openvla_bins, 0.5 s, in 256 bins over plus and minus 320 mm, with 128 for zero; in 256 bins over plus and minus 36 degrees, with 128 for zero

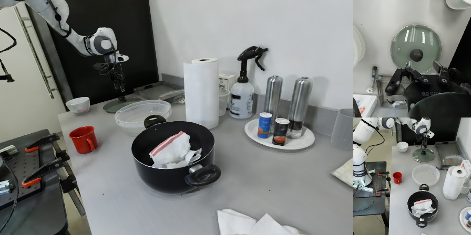R -351 -173 1089, 9 89 45, -68 -27 68, 75. Camera 390, -9 -89 -44

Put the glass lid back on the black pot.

128 128 128 127 127 128 235
